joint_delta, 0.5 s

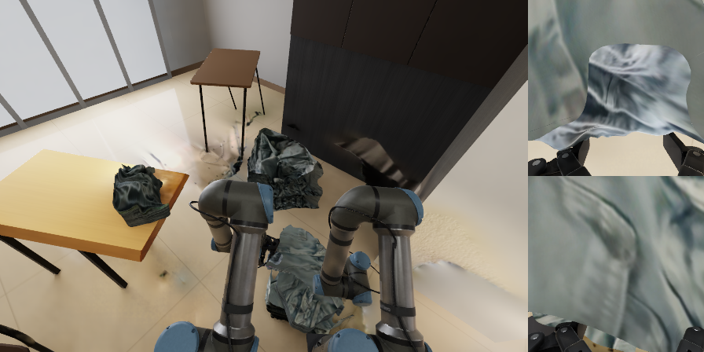R joints -93 -150 -139 22 103 -52, 354 -319 312, 9 23 -97, 76 -64 -8, 88. L joints -96 -148 -116 -10 78 107, 468 -10 298, -9 -22 -97, -92 39 0, 87. Camera -93 23 1515, 70 0 -72, 3 -100 3

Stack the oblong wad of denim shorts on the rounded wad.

R454485508495507440500 L467485493529493462501
